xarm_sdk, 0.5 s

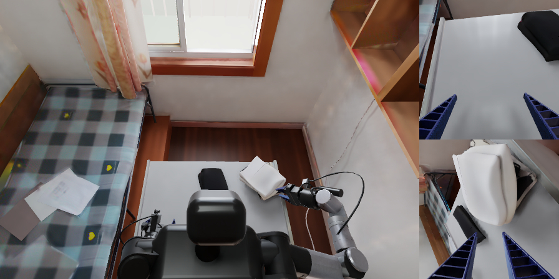R 358 -380 153, 52 48 -71, -50 -51 -70, 39. L 237 221 115, 80 -12 -59, -15 -99 0, 103. Camera -118 -3 1355, 56 -1 -83, -1 -100 1
right.set_servo_cartesian([358.5, -379.6, 153.4, -135.4, -1.3, -46.0])
right.set_gripper_position(320)
left.set_servo_cartesian([236.6, 220.7, 115.1, 179.5, -53.6, -8.1])
left.set_gripper_position(850)

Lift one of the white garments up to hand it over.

right.set_servo_cartesian([370.7, -441.3, 150.7, -130.7, -6.0, -45.0])
right.set_gripper_position(328)
